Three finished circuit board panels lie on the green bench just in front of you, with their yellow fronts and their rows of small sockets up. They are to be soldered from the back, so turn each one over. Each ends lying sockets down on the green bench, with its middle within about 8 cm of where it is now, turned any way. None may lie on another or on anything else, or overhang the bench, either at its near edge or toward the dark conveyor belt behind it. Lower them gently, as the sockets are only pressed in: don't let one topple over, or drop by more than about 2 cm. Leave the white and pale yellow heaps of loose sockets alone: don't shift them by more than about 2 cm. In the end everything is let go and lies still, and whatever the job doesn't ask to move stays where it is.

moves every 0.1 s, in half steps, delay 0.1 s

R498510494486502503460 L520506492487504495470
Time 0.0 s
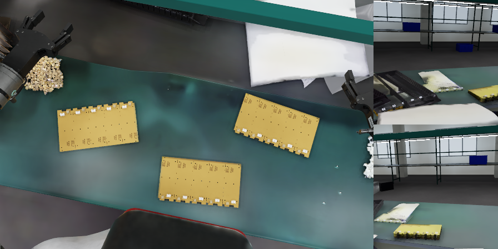C581 R591657298493525597600502507064e560650184 L433660328543527586590496456065e413648208

R497520488473504507460 L539514484477508490470
R498526486473502502460 L556516479478512494481
R498528484475502502467e544484482 L562520477479510496500e478492505
R496528484477502503479e543482478 L558518478483508496500e480492504
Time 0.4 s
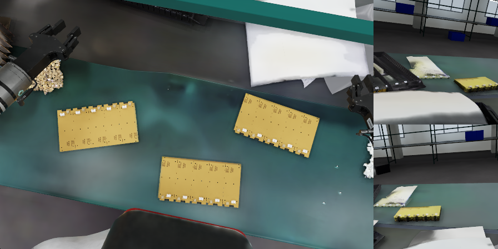C581 R589661296493539592599509504014e564649184 L442662325549536579587482454036e411647209

R505528481480502498494 L552518479486506497500
R503532481480502499500 L555522477482506494500
R497530482479502502500 L567522474482508494500
R498518490487502501500e523490497 L546512485490506496500
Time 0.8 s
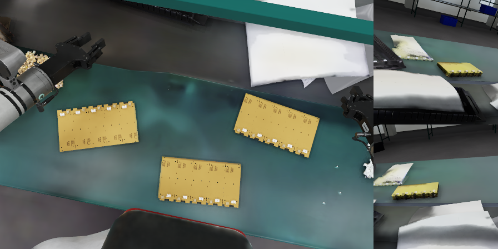C581 R589667293493552585599512500000e570647182 L454667320555544572584473453036e409646210

R500518489487500501500e525488498 L546512485490504496500e490496508
R501528482482502503500 L556520479484504493500e489496511
R499532483479502502500 L563520474485508495500
R498520490487500501500 L540512486490506497500
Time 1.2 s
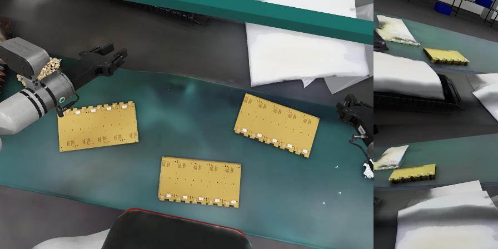C581 R588672290493562578599515497000e574645183 L465670315559548565581464453036e409647212

R500518489487500501500 L545512484490506496500
R500528485482504503500 L556520479484506493500
R498530484480502504500 L571522473482508492500e501502523
R500520489486500502500 L546514485490504496500e488496518
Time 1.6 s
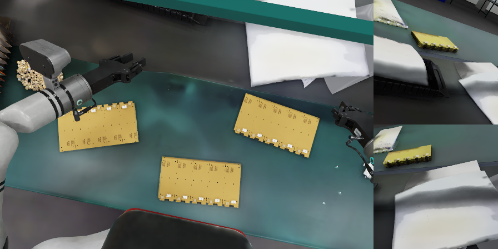C581 R587677287492570571598518494000e577645185 L476674311564552557577456454036e412648215

R501520491486502502500 L540514488490504497500
R499528487482502503500 L549522482485504495500
R498532484480502504500 L569522474484508493500
R502520488487502501500 L545514484490506496500e495496524
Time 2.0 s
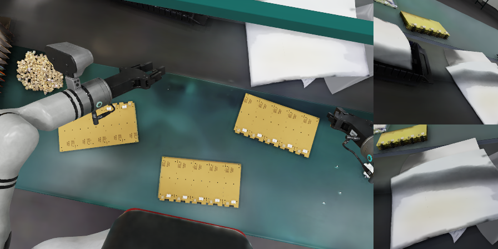C581 R586682284490577562597520490000e580643189 L486678307567555550574449457036e412648219

R500520489486500502500 L547514483489506494500e490494528
R499526487482502503500 L551520481485506495500
R498530486480502504500 L566524475482508494500
R501520491487502501500 L548512485490506496500
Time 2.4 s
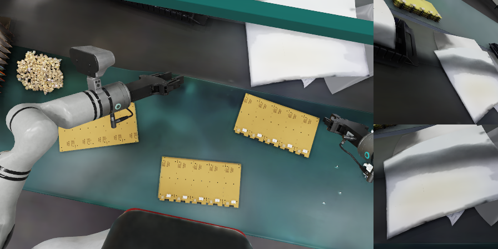C581 R585687281488584553597522486000e582642193 L497682303571557541570441460036e413648224

R503520490486502502500 L547514483489504494500e498496527
R499526487482502503500 L556522479484504493500e498494533
R501530487480502504500 L562526477484508493500
R501520491487502501500 L542512487490506496500
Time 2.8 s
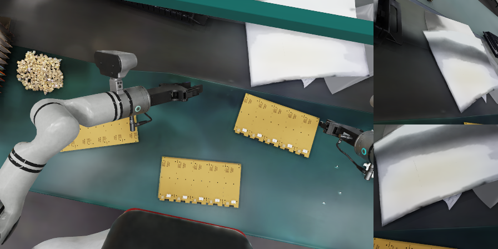C581 R585693279487589543596523482000e584641197 L507686299575557533566434464036e415648230

R501520491487502501500 L547512483489506494500
R500528489482502503500 L558522478484506493500e512494534
R500532489478502505500 L568526472482506492500e515492541
R501518493488502503500 L542512487491504495500
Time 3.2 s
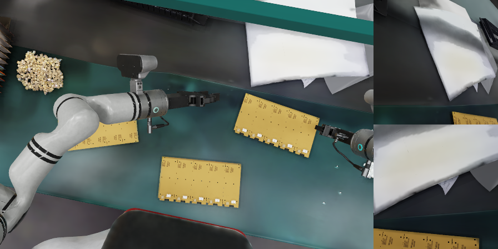C581 R584698276485593532595523478000e585640202 L518691295579557523562428469036e419648235

R502516495488502503500 L535514490490504496500
R501520493484502502500 L540518486486506493500
R501516497486500502500 L541514485486506493500e510488535
R503512497490500502500 L535510490489504494500e504486535
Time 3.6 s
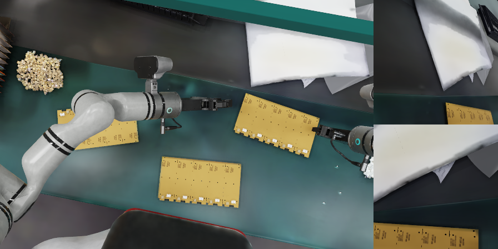C581 R584702275482596523594524474000e586638207 L526695292581556516558423473036e423647240

R503512497492502501500 L522508495494502496500
R501510497490502502500 L516510496492502497500
R502508499487502501500 L517508493490504496500
R504506500487500501500 L515506494490504496500e507488527
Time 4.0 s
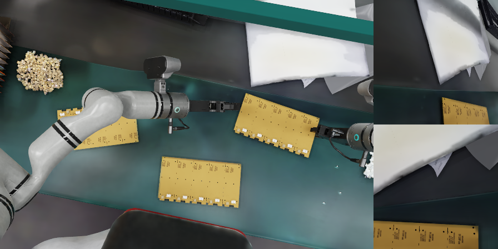C581 R583705274480597516593524471000e587637211 L530697290583554510555420477036e424645245

R504504500490500502500 L515506494491504495500e504486526
R504504500490502502500 L509508501492504497500
R500504500490502502500 L509508501490502497500
L509502496495502498500
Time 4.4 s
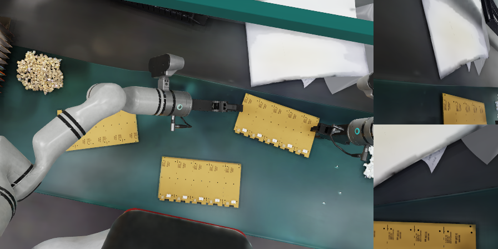C581 R584706274479597509592523468000e587634217 L532699290585553505553417481036e426644249

L507498495
L504498498
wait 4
R499506498 L502502499
R497510497 L504506498
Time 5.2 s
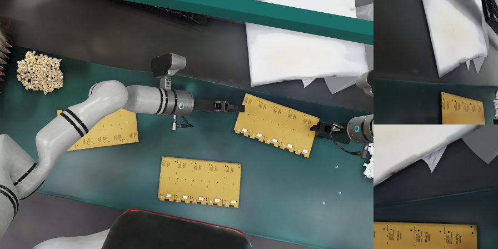C581 R584706274479597507592523468000e587634218 L533699289585552503552416482036e428643249

R494512496 L504506498
R491514495 L504506500
R491514495 L505506502e499492513
R491514495500502500500 L504506500e498490516
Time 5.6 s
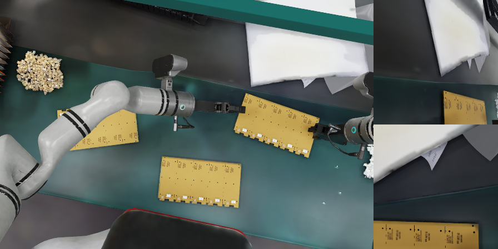C581 R583708273479597507592522468000e587634218 L534701289585552503552416482036e428643249

R494512496 L500506504
R496510500 L498508505
R498510501 L501508502500502500500
R497510499 L504506500
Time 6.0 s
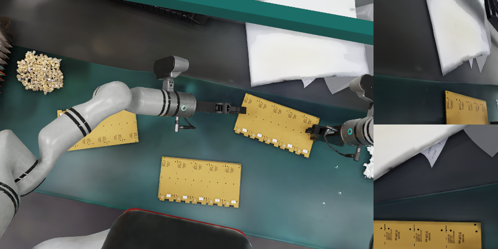C581 R582710273479597507592522467000e586635217 L534702289585552503552416482036e428642251

R497508499 L504502498
R497508499 Le494492511
R499510498 Le493490514
R499510498 L497500508
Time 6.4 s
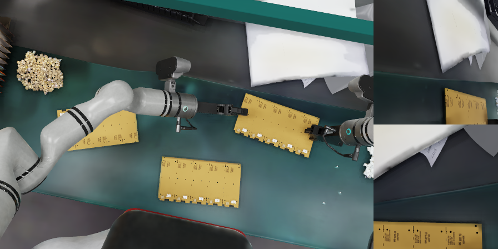C581 R582711273479597508592522467000e585636217 L535702288586552502551416482036e429642252

R499510498 L496502506
R499510498
R497510499
R497510499
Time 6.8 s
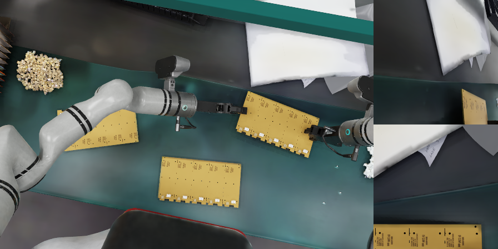C581 R582712273479597507592522467000e585636217 L535702289586552502551416481036e428641253

R497512499
R500500500 L500500500
hold
R500500500
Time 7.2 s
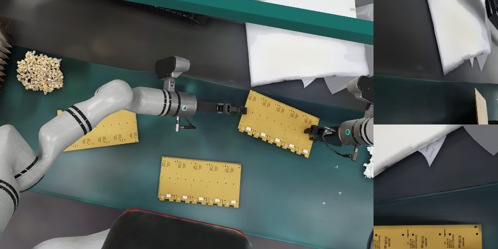C581 R582712273479597507592522468000e585636217 L535703289585552502551416482036e428641253

hold
hold
R500502500
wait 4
R500504500 L512510502
